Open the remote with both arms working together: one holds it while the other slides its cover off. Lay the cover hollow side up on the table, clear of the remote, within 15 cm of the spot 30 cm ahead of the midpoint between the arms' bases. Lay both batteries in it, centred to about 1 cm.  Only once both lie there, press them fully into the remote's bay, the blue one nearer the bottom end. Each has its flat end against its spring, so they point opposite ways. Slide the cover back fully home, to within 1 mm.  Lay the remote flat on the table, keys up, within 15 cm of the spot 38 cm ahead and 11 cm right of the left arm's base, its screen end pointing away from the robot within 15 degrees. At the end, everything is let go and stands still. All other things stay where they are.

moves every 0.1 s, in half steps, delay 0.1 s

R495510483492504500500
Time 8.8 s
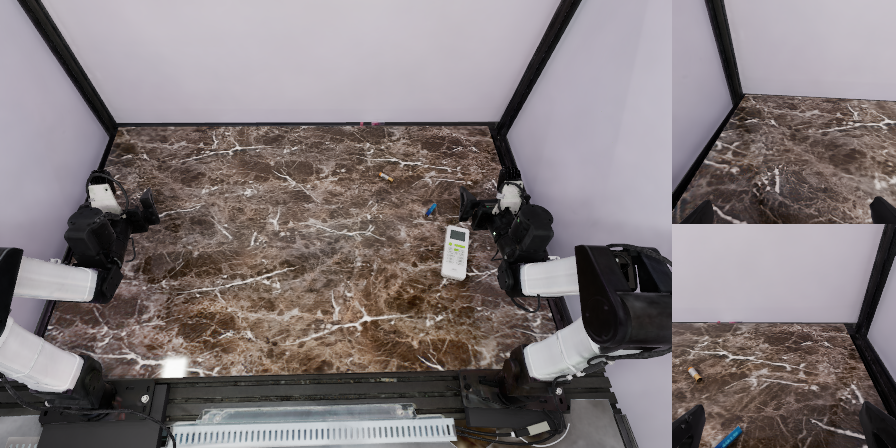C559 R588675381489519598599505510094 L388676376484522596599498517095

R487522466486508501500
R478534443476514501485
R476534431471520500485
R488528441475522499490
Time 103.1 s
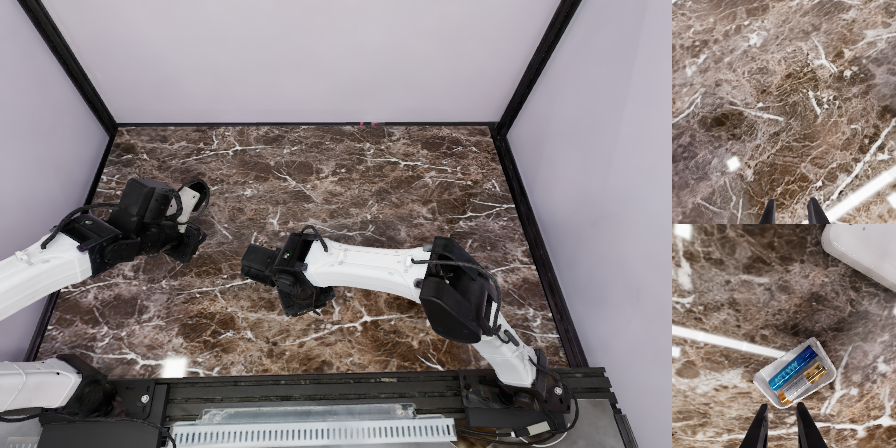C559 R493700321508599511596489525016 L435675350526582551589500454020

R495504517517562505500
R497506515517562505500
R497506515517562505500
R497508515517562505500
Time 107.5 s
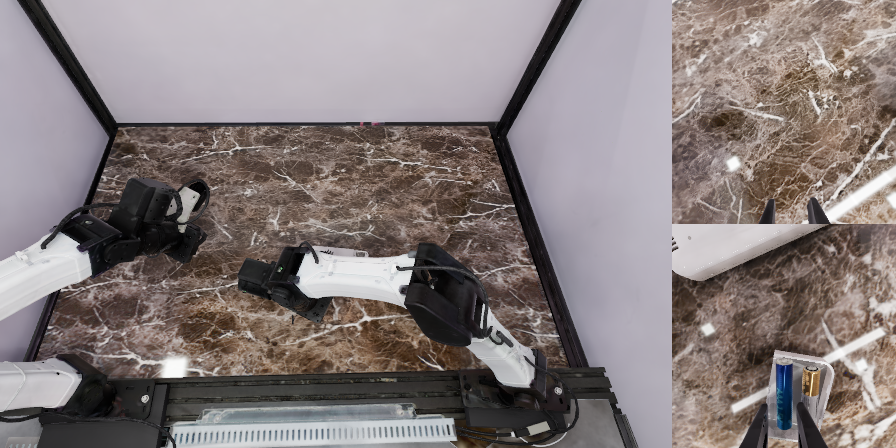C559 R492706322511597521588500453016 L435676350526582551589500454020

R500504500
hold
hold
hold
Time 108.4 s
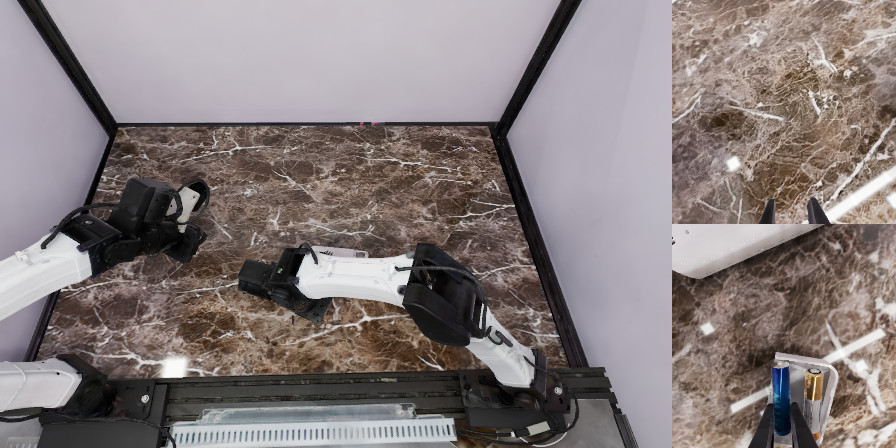C559 R492707322511597521589500454008 L435676350526582551589500454020

R500498500500500500492
R500498500500500500492
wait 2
R500492500
R500486500
R500476500
R500466500
R508440509498498500492
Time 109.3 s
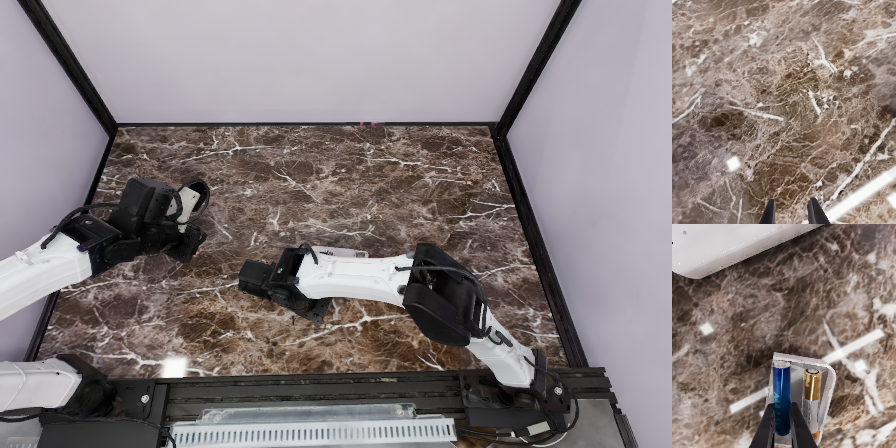C559 R492706321512597521589499454008 L435676350526582551589500454020

R515418515496494503492
R537418533491486504492
R554418546487480509492
R564424557484478511492
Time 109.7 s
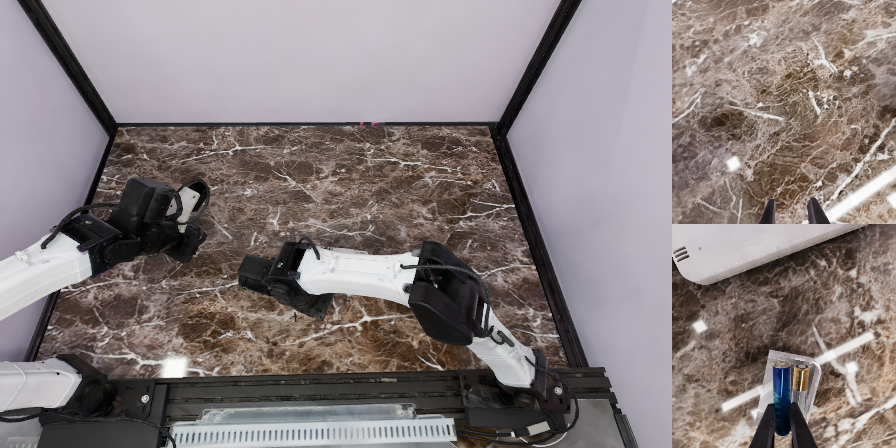C559 R495700324513597519591496459008 L435676350526582551589500454020

R573444557480474512492
R563464553478470513492
R554478546478468514492
R548486546481468516492
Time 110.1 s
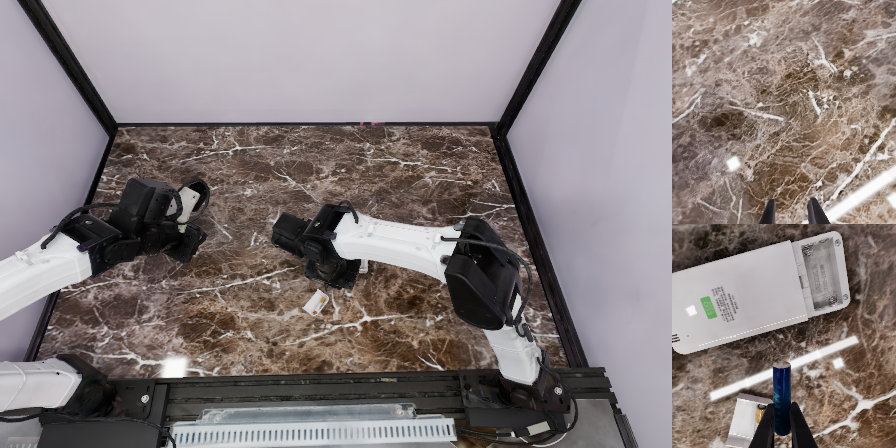C559 R509696334512599510594492468008 L435676350526582551589500454020

R539488541483470518492
R530488537487472519492
R520486531490476520492
R511482524494480520492
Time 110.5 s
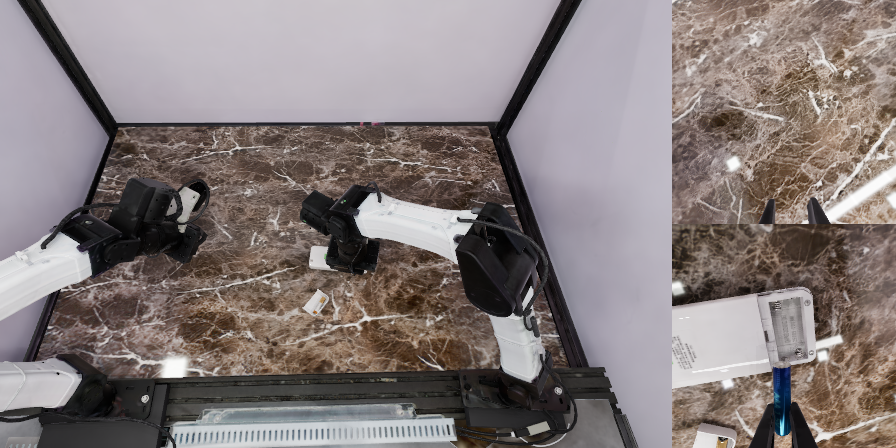C559 R517698340510600502597491479008 L435676350526582551589500454020

R506482519495484517492
R502482518497488517492
R501482516497490517492
R503484516497494515492
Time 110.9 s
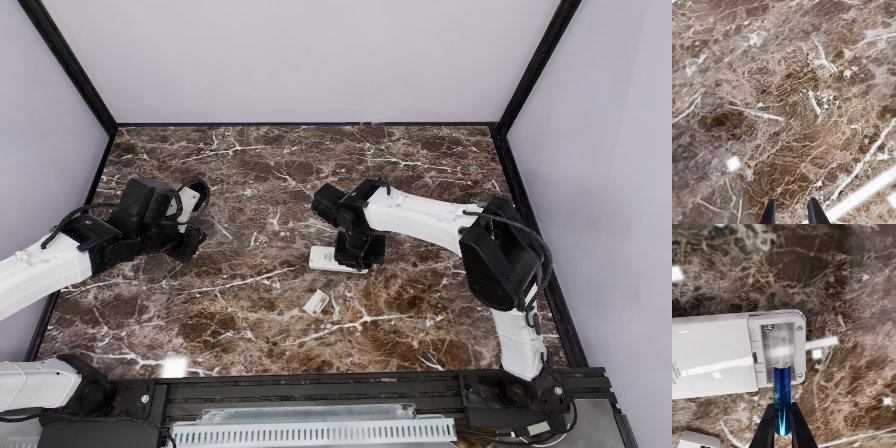C559 R520700342508600499599492486008 L435676350526582551589500454020

R503484516497494515492
R503486514499494515492
R503488514499496515492
R500486510499498515492
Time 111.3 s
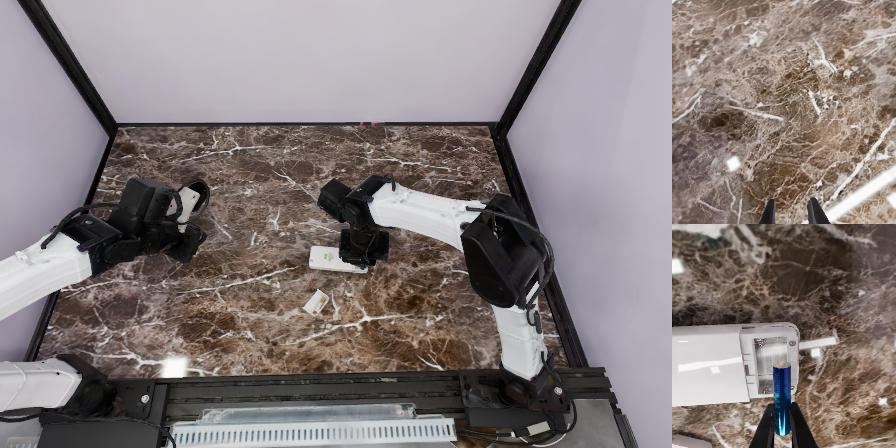C559 R522701344507600497599493489008 L435676350526582551589500454020

R494482509501498514492
R491480508501500514492
R491478504500500512492
R491478504500502512492
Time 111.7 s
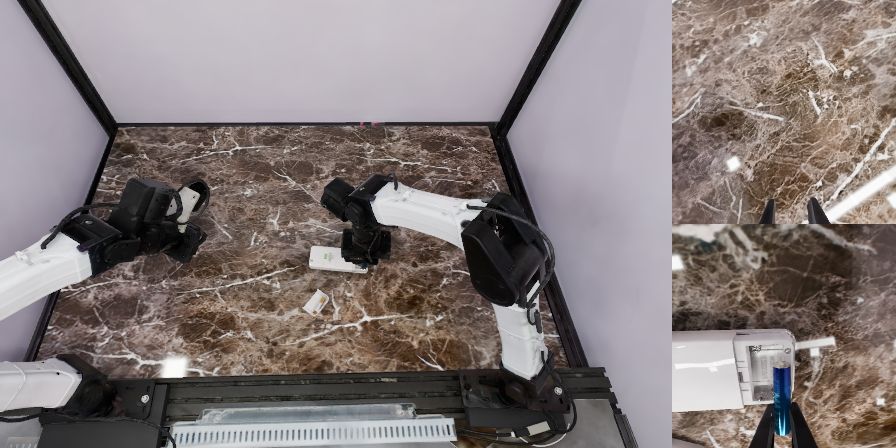C559 R522701344506600497599494490008 L435676350526582551589500454020

R491478506500502512492
R493480505502502512492
R495482505504502509492
R496488503
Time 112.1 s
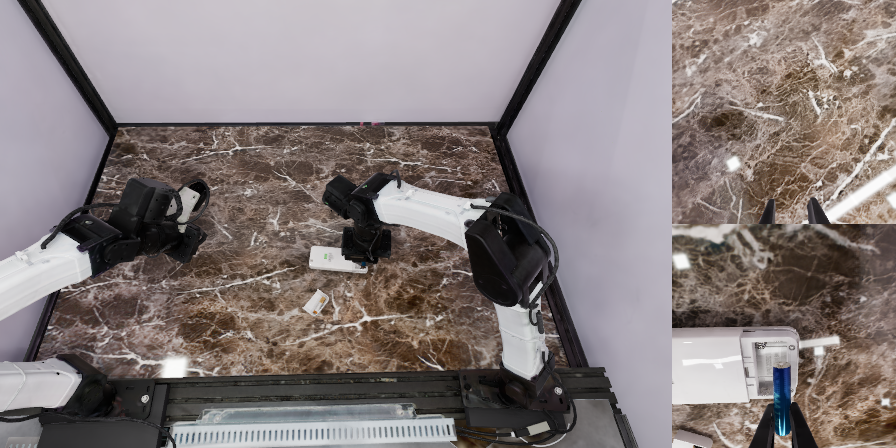C559 R522699345501600497599498489008 L435676350526582551589500454020

R496498501
R498504500
R500506500
R502506500
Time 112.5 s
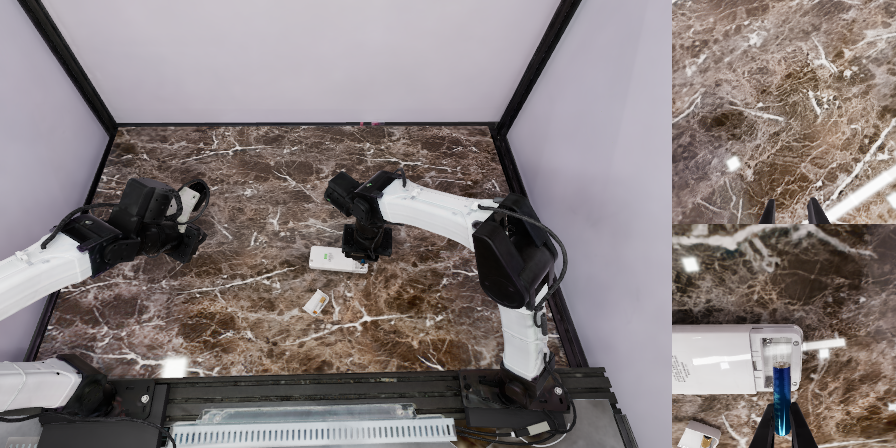C559 R521698345499600498599500489008 L435676350526582551589500454020

R502506500
R502506498
R502506498
R502506500
R502506498
R502504500
R503514504
R502520508498502498492
R502520508
R503526505
R503526505
R501522504
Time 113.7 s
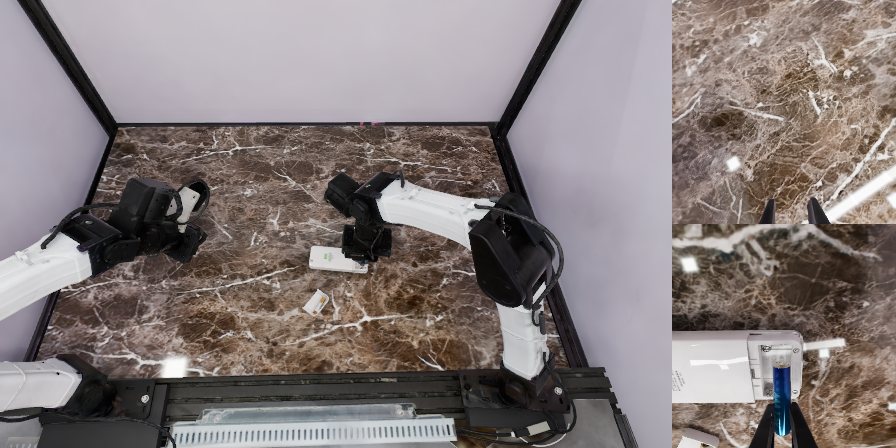C559 R521700346500600498599500489008 L435676350526582551589500454020

R503524504
R503526504
R504524507
R504522511
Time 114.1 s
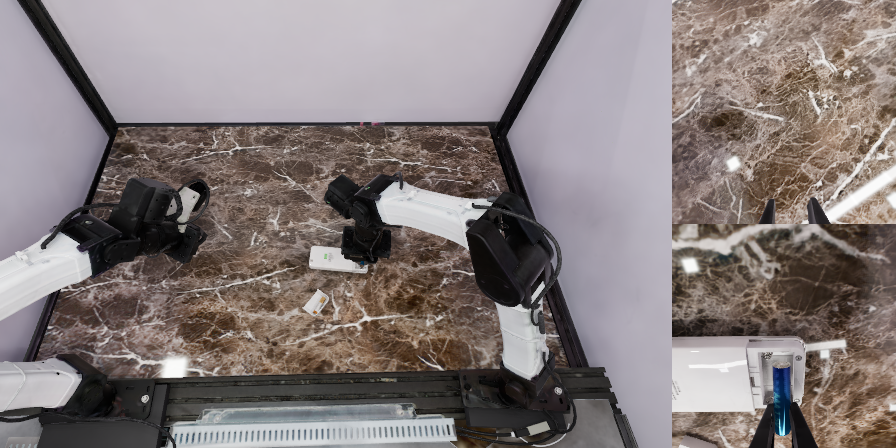C559 R521702346500600498599500489008 L435676350526582551589500454020

R504516509
R502512508
R499508506
R499508504
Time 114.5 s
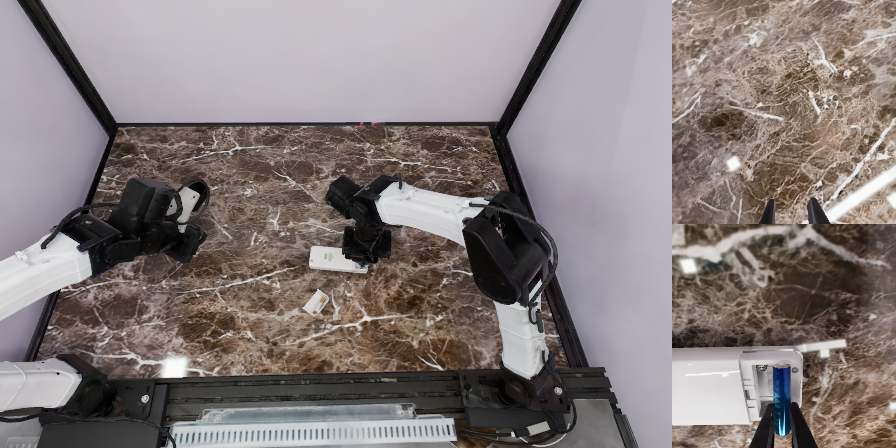C559 R522703347500600497599500488008 L435676350526582551589500454020

R499508504
R499508504
R499506504
R499502504
R497498505
R497496505
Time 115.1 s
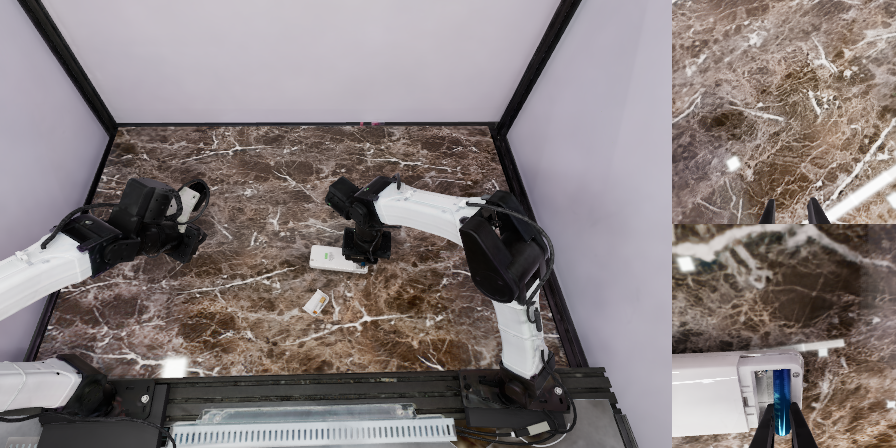C559 R522704347501600496599499489008 L435676350526582551589500454020

R497496505
R498498502
hold
hold
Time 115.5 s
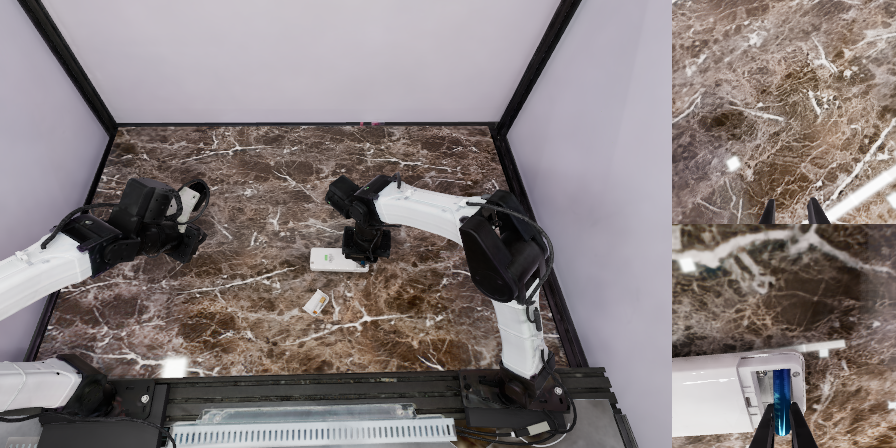C559 R522704347500600497599499489008 L435676350526582551589500454020

hold
R500498498500500500514
R500498498500500500508
R500498500500500500506
hold
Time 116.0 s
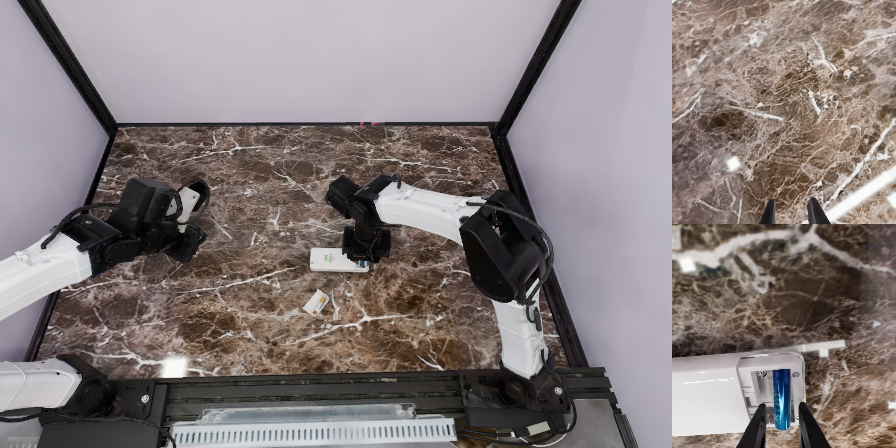C559 R522704347500600497599499489016 L435676350526582551589500454020

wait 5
R500492500
R500486500
R503482493
R505478485502500498500
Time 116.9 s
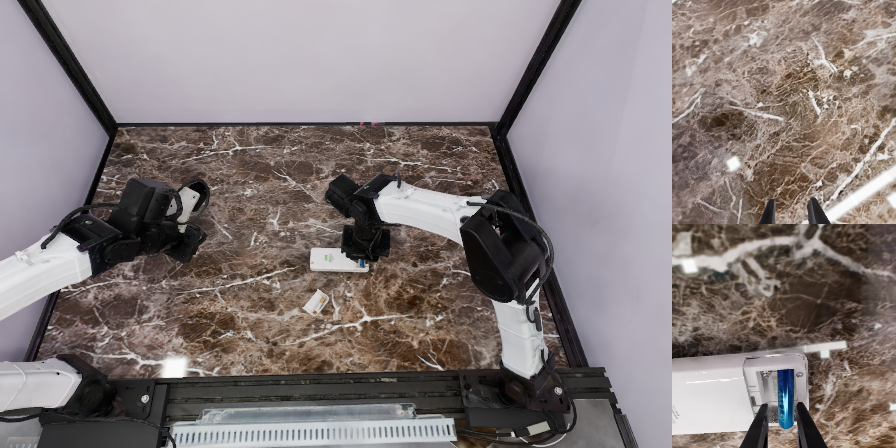C559 R521703348499600498599501489016 L435676350526582551589500454020

R509482482
R509482482
R510482488
R510482488
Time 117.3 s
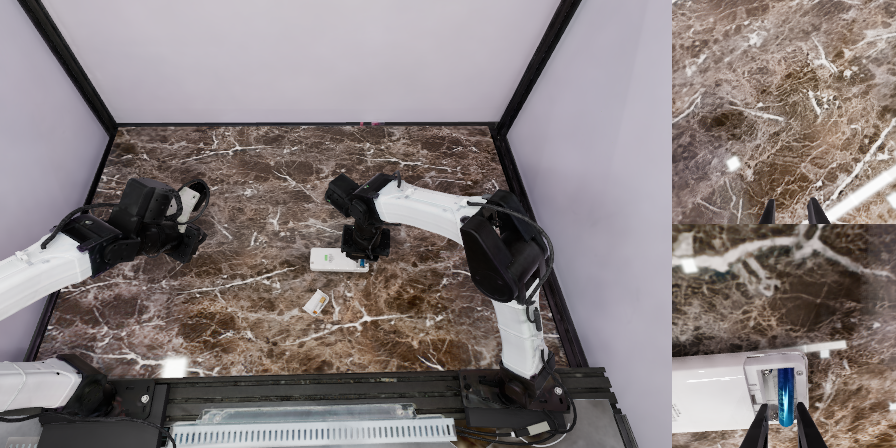C559 R521703348500600497599500489016 L435676350526582551589500454020

R508488488502500498484
R508494488502500498484
R508496490502500498493
R508498490
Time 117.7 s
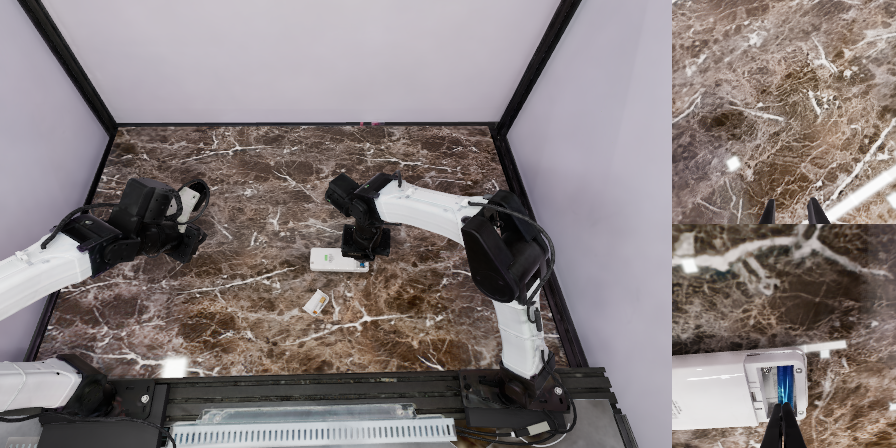C559 R521703347500600497599500489000 L435676350526582551589500454020

R506496491
R506496491
R506496491
R505496493
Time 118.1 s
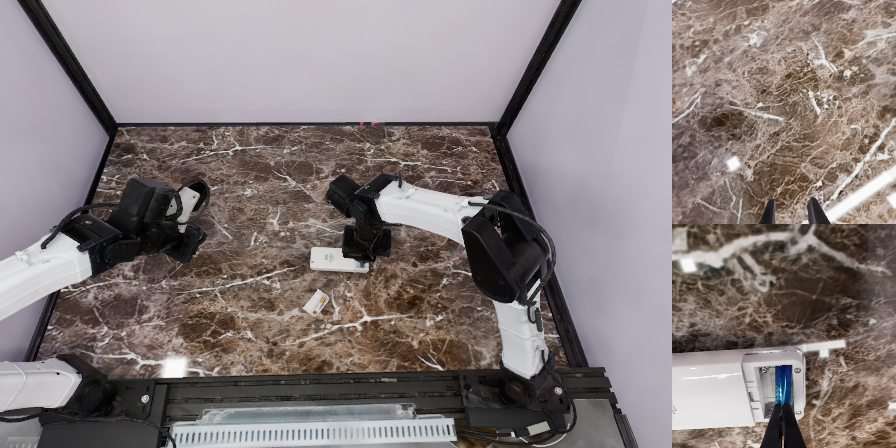C559 R522703347500600497599499489000 L435676350526582551589500454020

R502496498
hold
hold
hold
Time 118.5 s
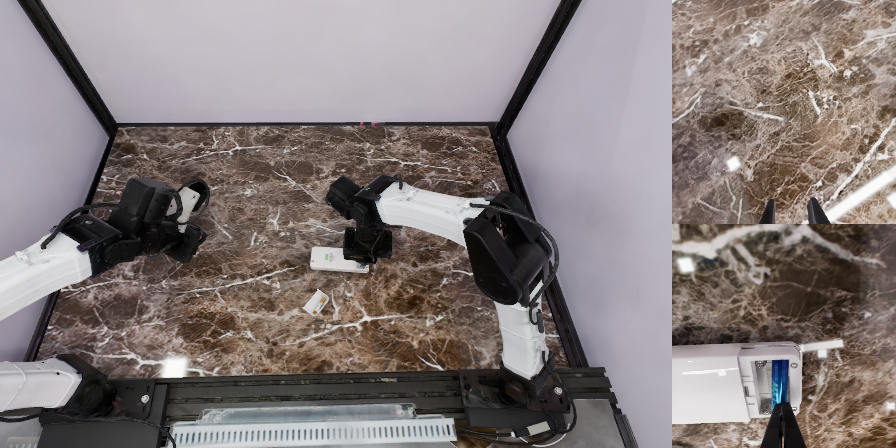C559 R522702346501600498599499489000 L435676350526582551589500454020

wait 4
R497504496
R497508495
R497516495
R497520496
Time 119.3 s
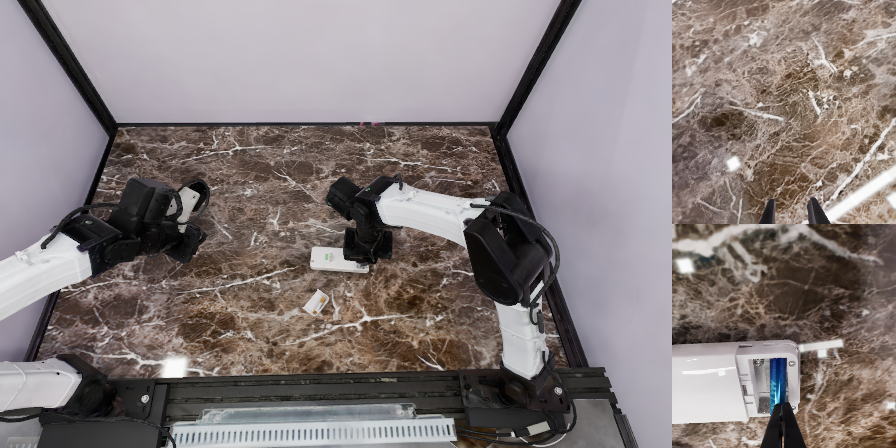C559 R523703346502600498599498489000 L435676350526582551589500454020

R498524498
R496528499
R496530499
R496534501
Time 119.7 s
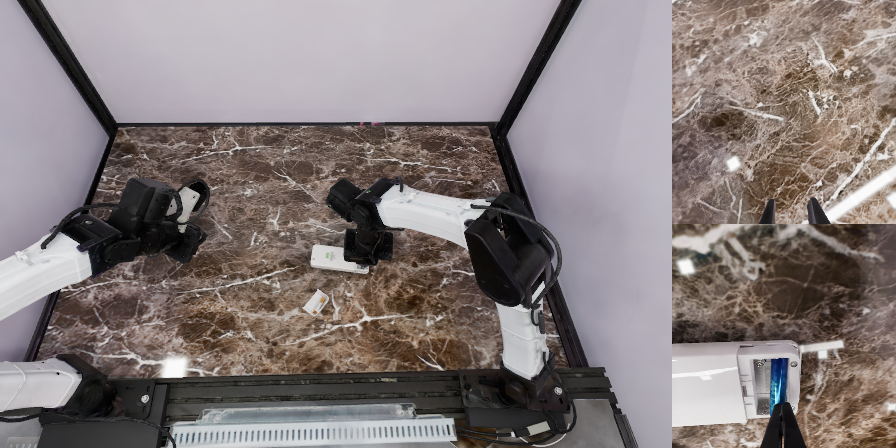C559 R523703345501600498599499488000 L435676350526582551589500454020

R498540500
R496540501
R496540501
R498540500
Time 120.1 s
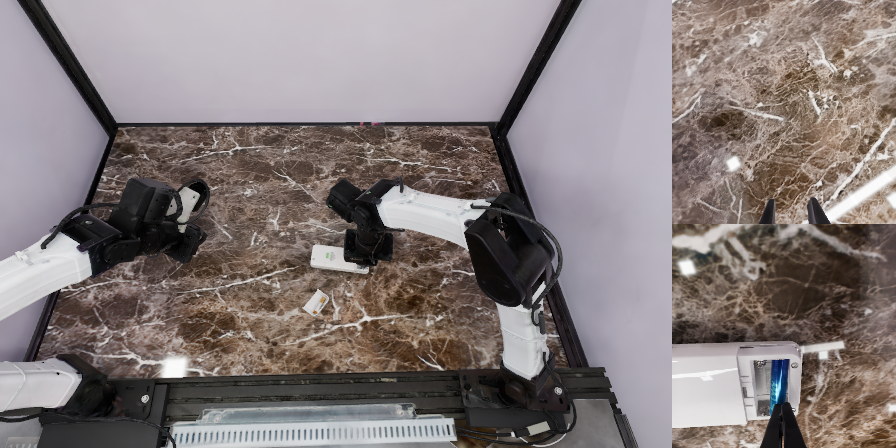C559 R523703345501600499599499488000 L435676350526582551589500454020

R498538500
R498538500
R498538500
R498538500
R498538500
R498538500
R498538500
R498538500
R498538500
R498538500
R498538500
R498538500
R498538500
R498530500
R498522500
R498516500
R498508500
R500500500
R500494500
R500486498
R498478498
R498486498
R498496498
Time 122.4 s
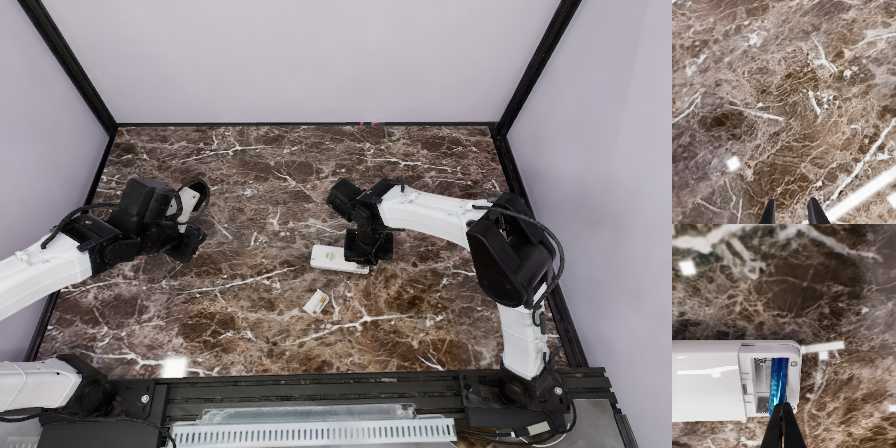C559 R523702345501600499599499488000 L435676350526582551589500454020

R496498499
R494498501
R494498501
R496498501
R496498501
R496498501
R496498501
R496498501
R496498501
R496498501
hold
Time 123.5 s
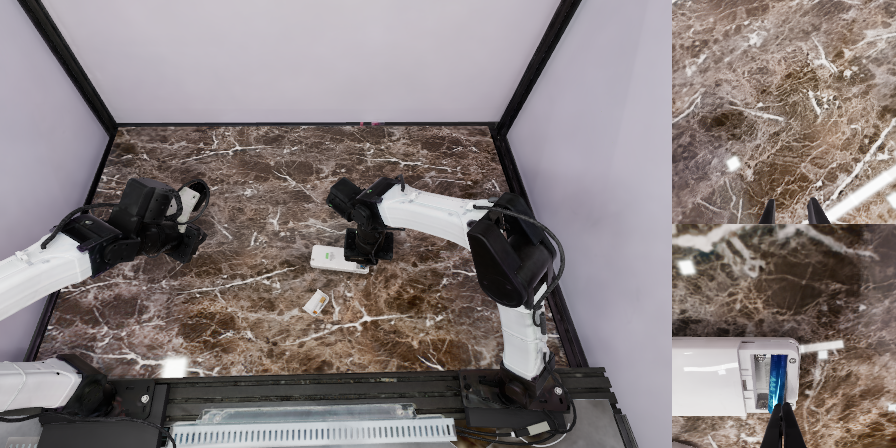C559 R523702345501600499599499488000 L435676350526582551589500454020

hold
R500504498
R500504498
R500504498
R500504498
R498502498
R496502499
R496504499
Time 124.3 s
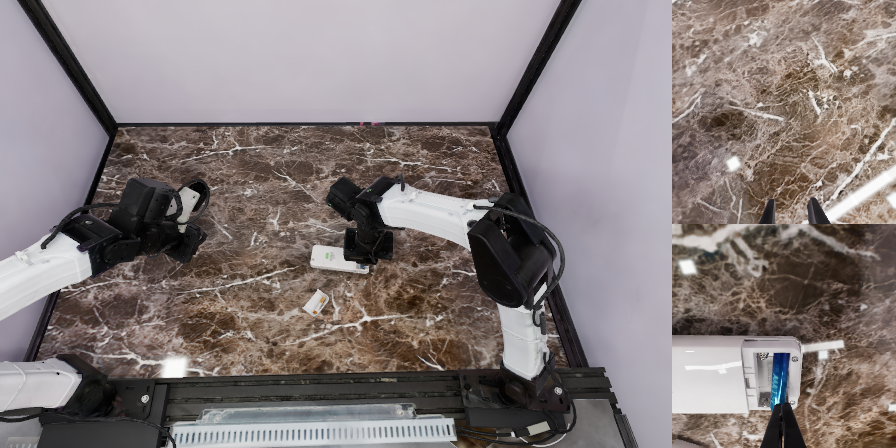C559 R522701345501600499599499489000 L435676350526582551589500454020

R498508498
R500512498
R502512500
R502512500
R502512500
R502512500
R502512500
R502510500
R502510500
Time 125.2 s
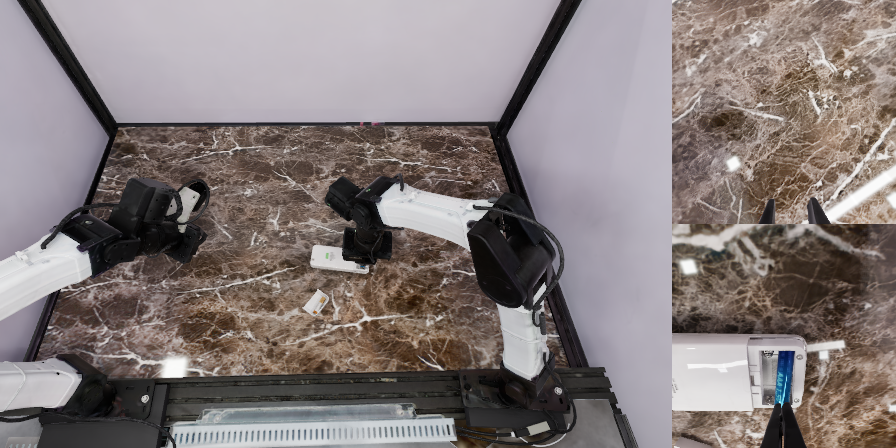C559 R522702345501600498599499489000 L435676350526582551589500454020

R500506500
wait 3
R502508500
R502514500
R502520500
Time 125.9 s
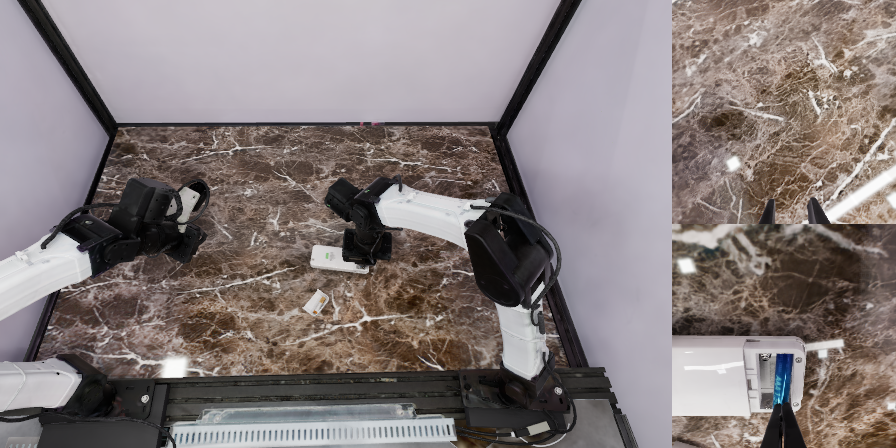C559 R522702345501600498599499489000 L435676350526582551589500454020

R502526500
R502530500
R502534500
R502534500
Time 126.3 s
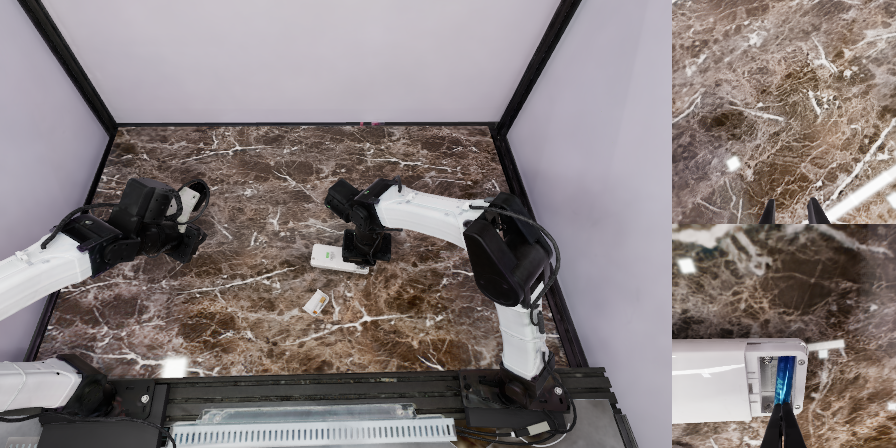C559 R522703345501600498599499489000 L435676350526582551589500454020

R502540500
R504544499
R504544499
R504544499
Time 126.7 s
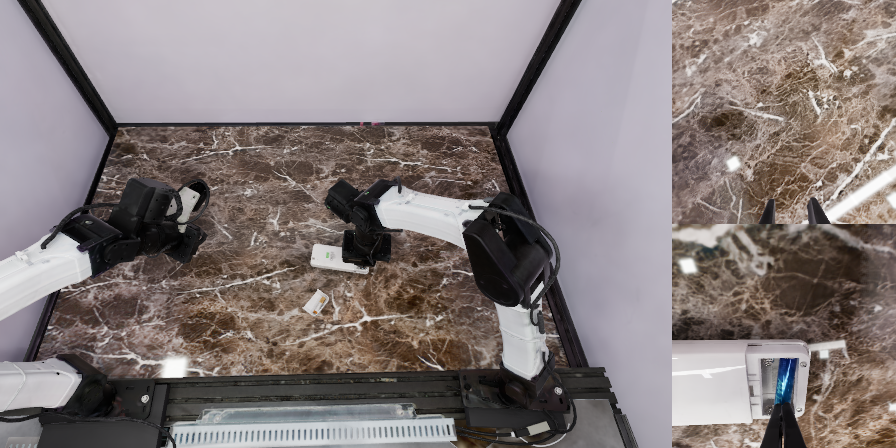C559 R522704345500600498599500489000 L435676350526582551589500454020

R504542499
R504542499
R504542499
R504542499
R504542499
R504542499
R504542499
R504542499
R504542499
R504542499
R504542499
R504542499
R504542499
R504542499
R500500500500500500500
hold
hold
hold
hold
hold
R500500500
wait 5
R500494500
R500486500
R504480499
R508474498500500498500
R506482499
R506488499
R506490499
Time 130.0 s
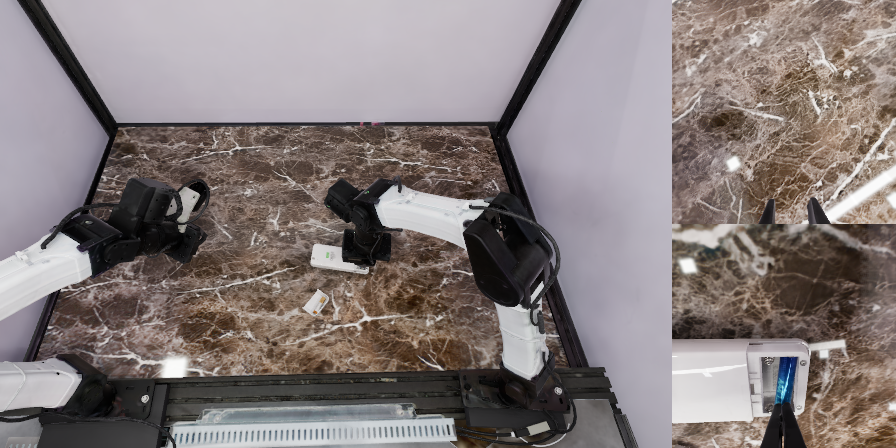C559 R522703345500600498599500489000 L435676350526582551589500454020

R506490499
R506490499
R506490499
R506490499
R506492499
R506492499
R506492499
R504492499
R504492501
R502494502
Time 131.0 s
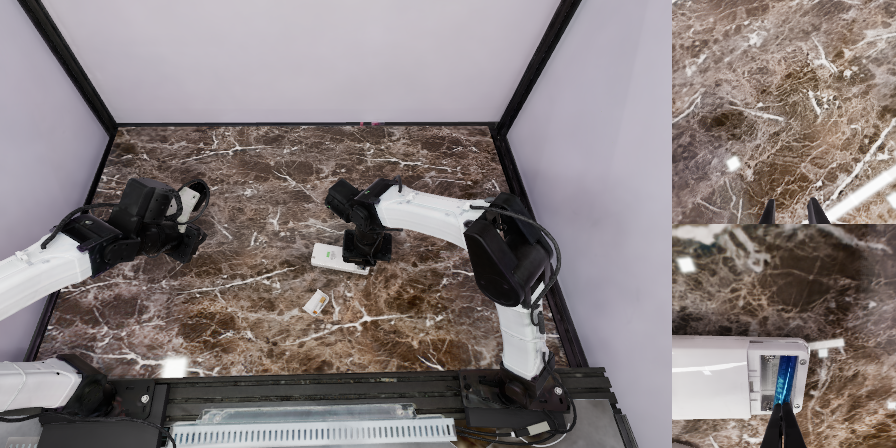C559 R522703344501600497599498489000 L435676350526582551589500454020

R499494504
R497496505
R495498505
R495498507
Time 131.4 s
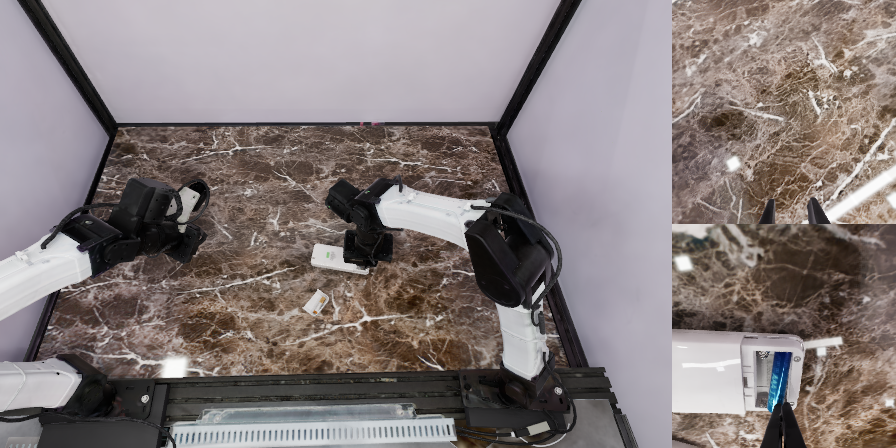C559 R523702344502600497599498489000 L435676350526582551589500454020

R495498505
R497498507
R495498505
R495498505
R496498503
R496498503
R497494505
R493490505
R493494505
R493498505
R498504502
R500504500
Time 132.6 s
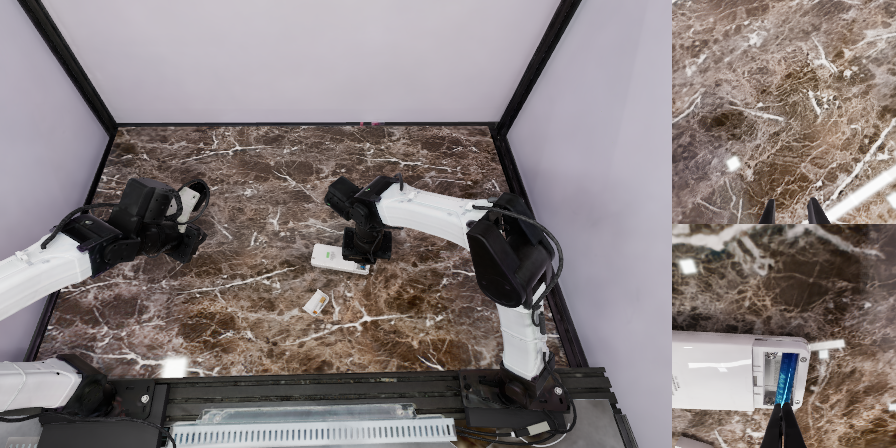C559 R522701345500600498599499489000 L435676350526582551589500454020

R500506500
R500506500
R500504500
R500504498
R500504498
R500504500
R500504500
R500504500
R500504500
R500506500
R502506500
R502506498
R502506498
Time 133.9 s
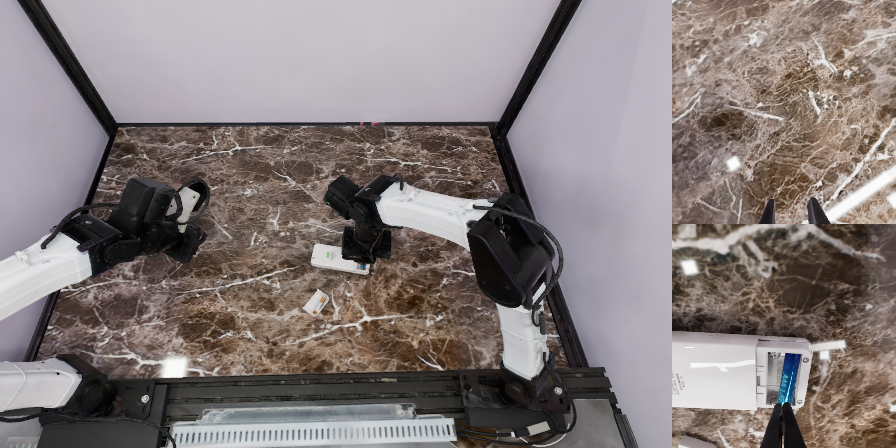C559 R521701345500600499599500489000 L435676350526582551589500454020

R503512495
R505516495
R505522493
R507526493
R508534490
R509538492
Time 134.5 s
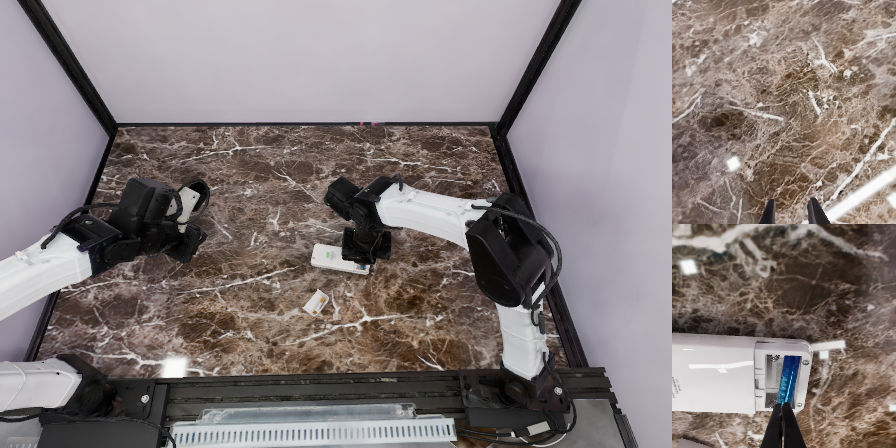C559 R522702345500600498599499489000 L435676350526582551589500454020

R507538493
R505538493
R505540493
R505546493
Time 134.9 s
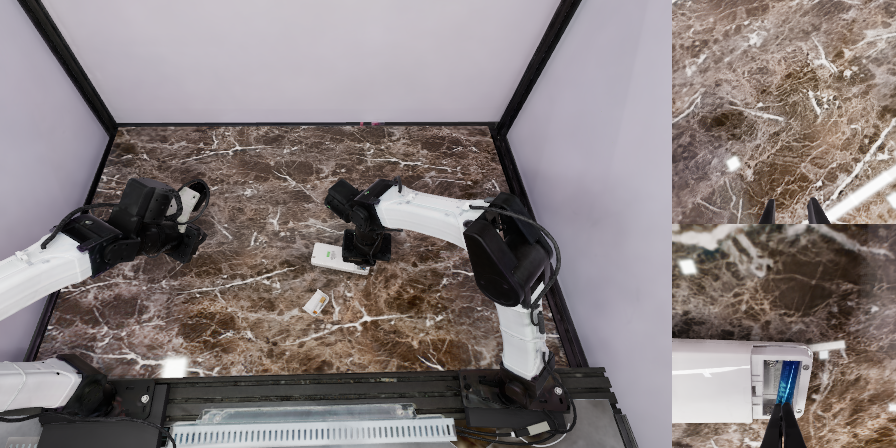C559 R522703345500600498599499489000 L435676350526582551589500454020

R505550493
R505552493
R505550493
R505550493
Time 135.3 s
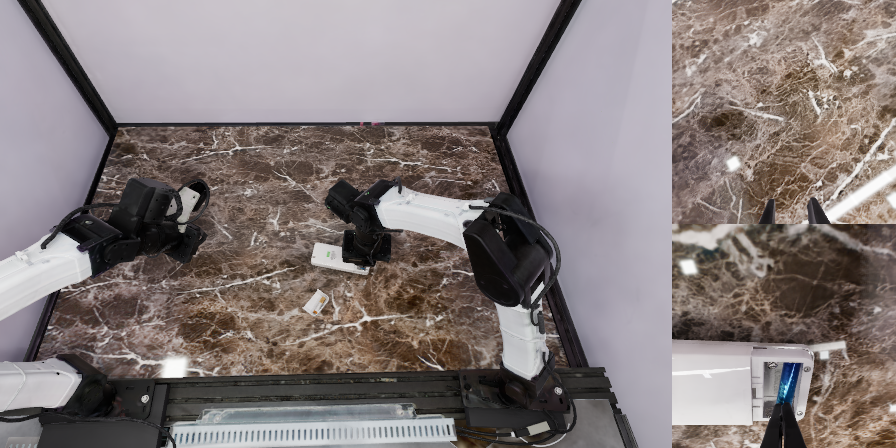C559 R521703345500600499599500489000 L435676350526582551589500454020

R507550493
R505550493
R507550493
R505550493
R507550493
R505550493
R505550493
R507550493
R507550493
R505550493
R505550493
R505550493
R507550493
R500500500500500500500
hold
hold
hold
hold
R500500500
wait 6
R500494500
R500486500
R505482495
R510480490497500496500
R512488487
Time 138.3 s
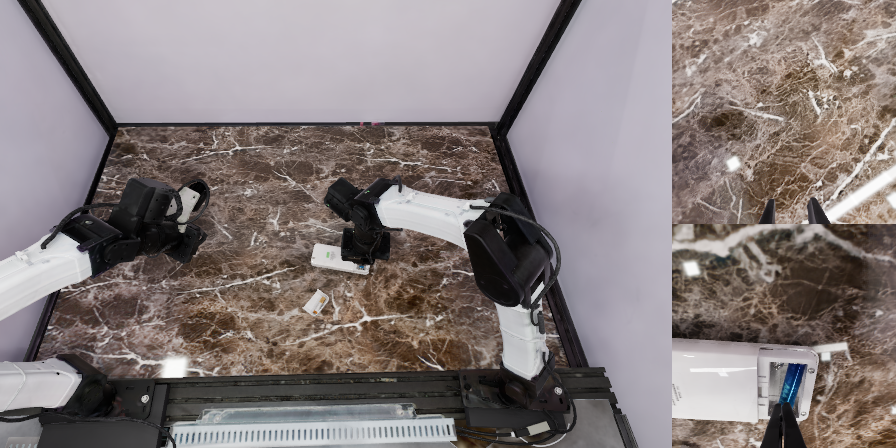C559 R521703346500600499599500489000 L435676350526582551589500454020

R510494490
R505494495
R505494495
R505494495
R505494495
R505494495
R505494495
R503494495
R503494495
R503494495
R503494495
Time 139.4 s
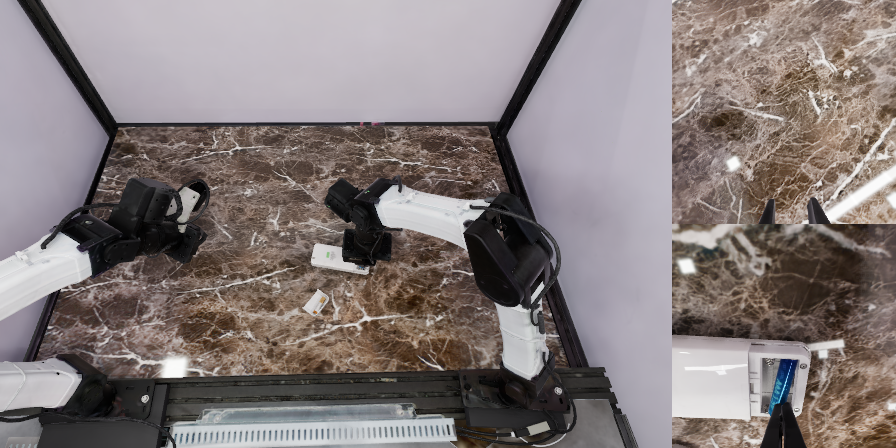C559 R522703345501600498599499489000 L435676350526582551589500454020

R502494498
R502494498
R502494498
R500494500
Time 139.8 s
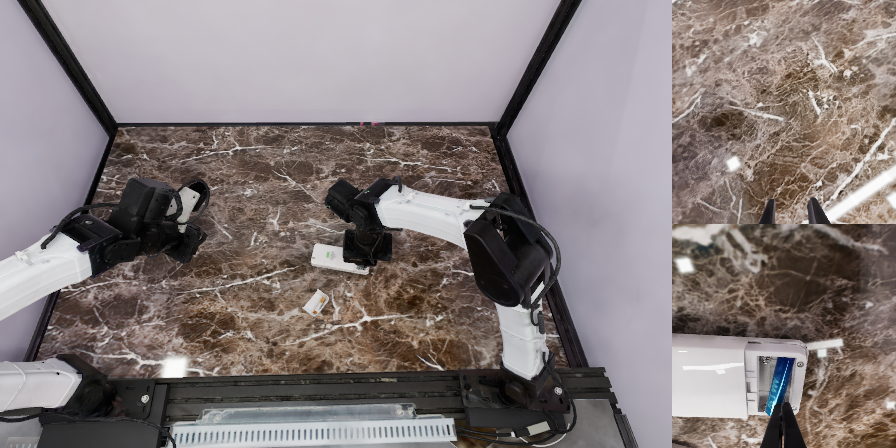C559 R522703345502600497599498489000 L435676350526582551589500454020

R500496500
hold
hold
hold
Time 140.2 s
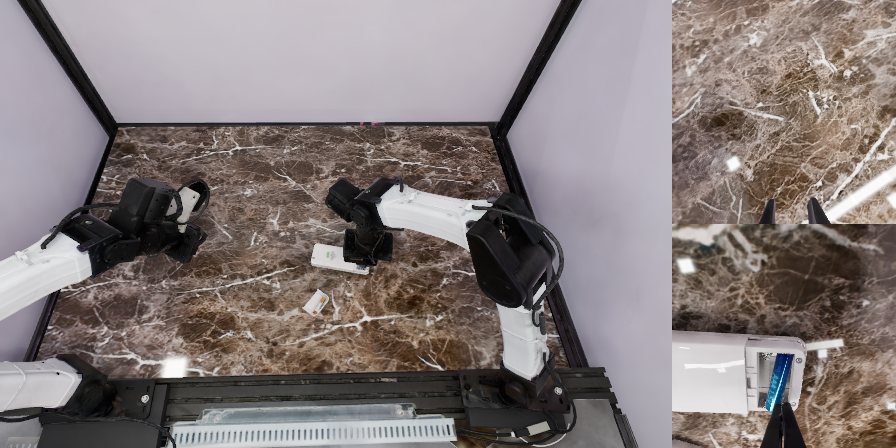C559 R522702345501600498599499488000 L435676350526582551589500454020

R492500502500504500500
R484500503500508500500
R482500504500508500500
R477500507500510500500
R473502509500510500500
R476506511500510500500
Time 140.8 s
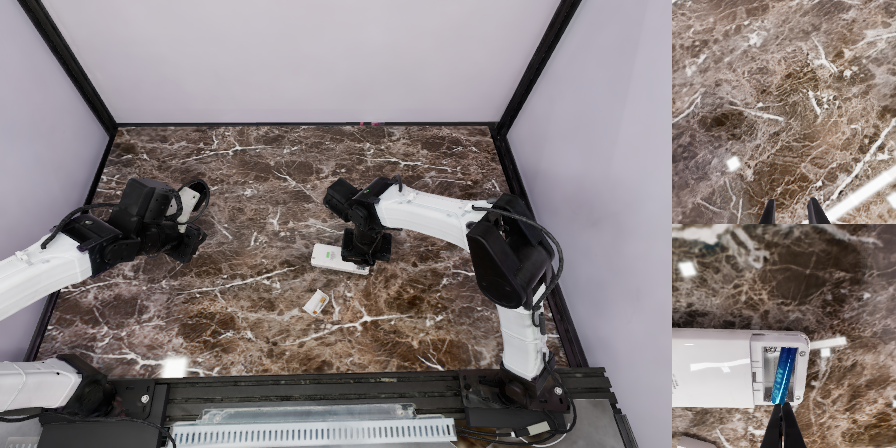C559 R521700345500600499599500484000 L435676350526582551589500454020

R481518508498506498500
R487530505497504496500
R490530502
R491526504
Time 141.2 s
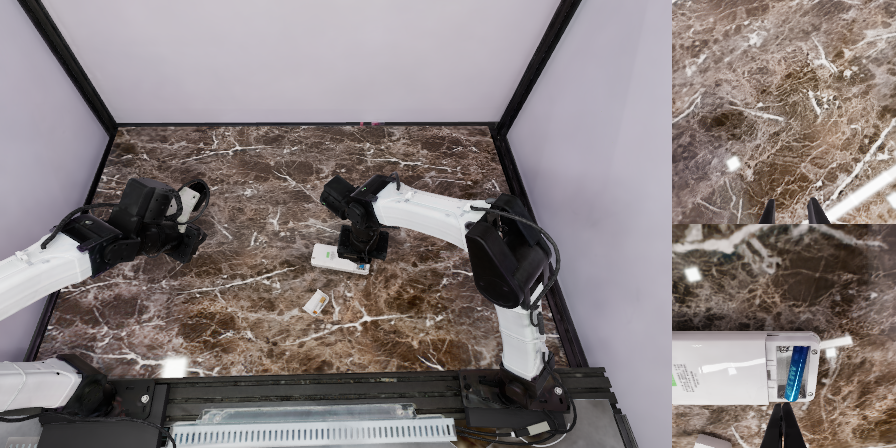C559 R519700345500600499598500481000 L435676350526582551589500454020

R489522504
R491522506
R491522506
R491522506
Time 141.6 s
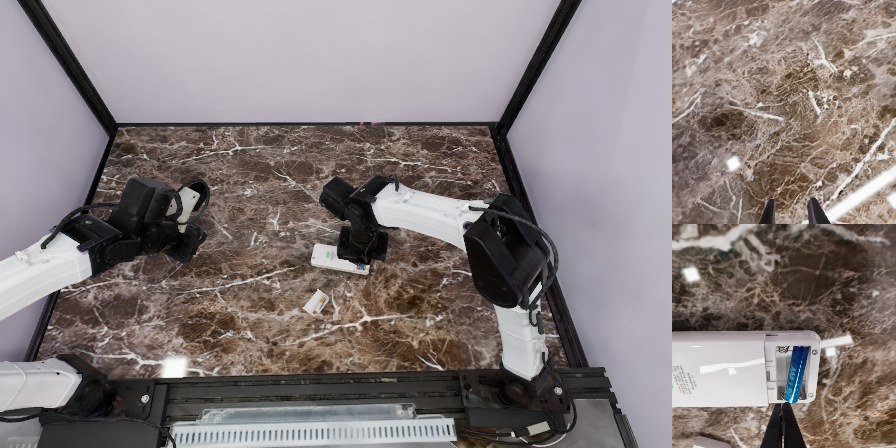C559 R519701345500600498598499481000 L435676350526582551589500454020

R491518506
R491510506
R491500506
R495498505
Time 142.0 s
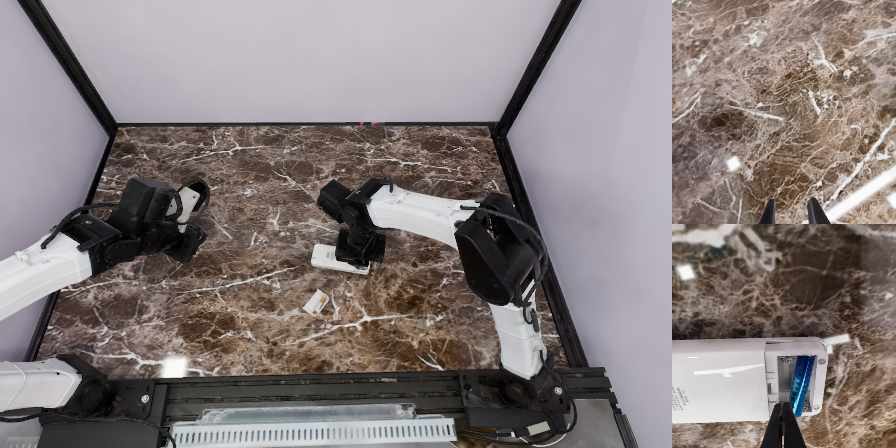C559 R519703345502600497598498481000 L435676350526582551589500454020

hold
hold
hold
hold
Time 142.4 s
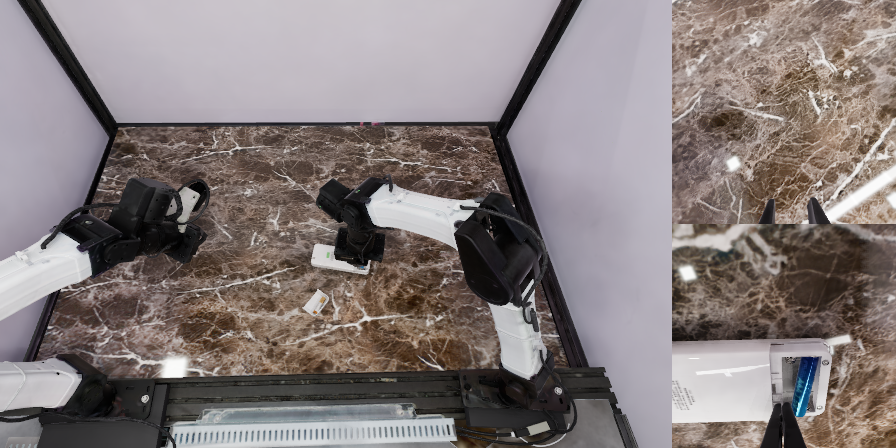C559 R518703345502600498598498481000 L435676350526582551589500454020

R502504500
R504506501500498502500
R506506501
R512506498
R517506495
R523506493
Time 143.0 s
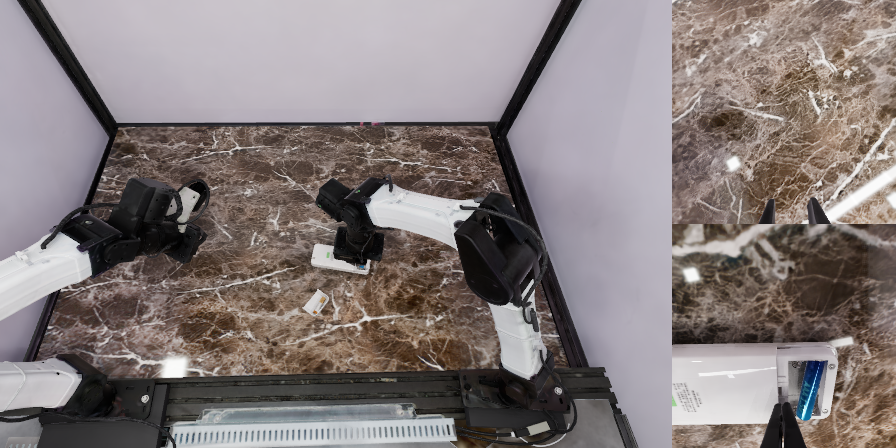C559 R518704345501600498598499481000 L435676350526582551589500454020

R519502494
R513498495
R513496495
R513496495
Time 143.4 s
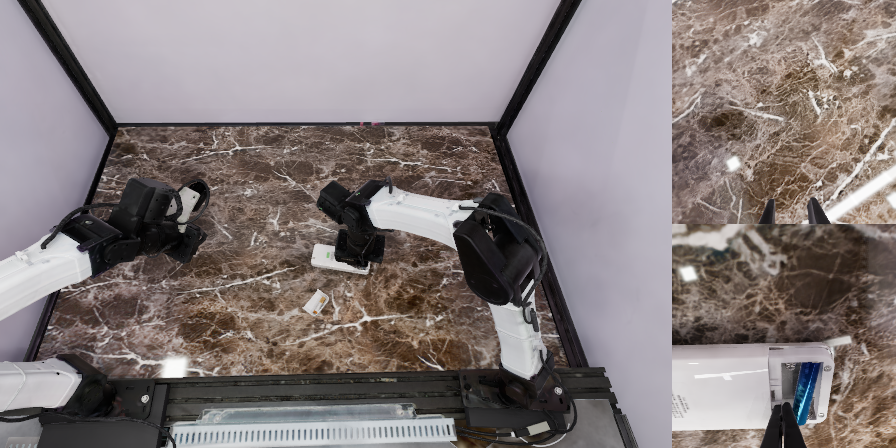C559 R518704345501600498598499481000 L435676350526582551589500454020

R513496495
R510496498
R508496498
R506498499
